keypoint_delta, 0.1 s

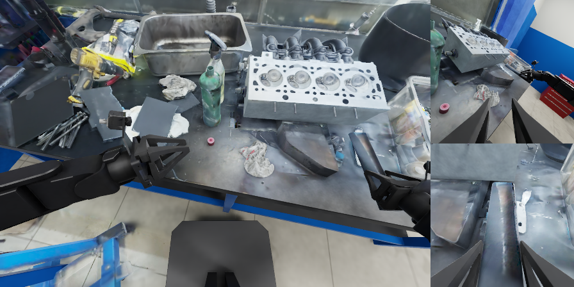R 444 425 145, 2 52 85, 100 0 -3, 50. L -72 299 164, 92 6 39, 38 -45 -81, 29. Base. Camera 515, 0 87 50, 100 1 0

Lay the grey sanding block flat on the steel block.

R454496512534503496453502501 L500500500502498496498502504 B500500500
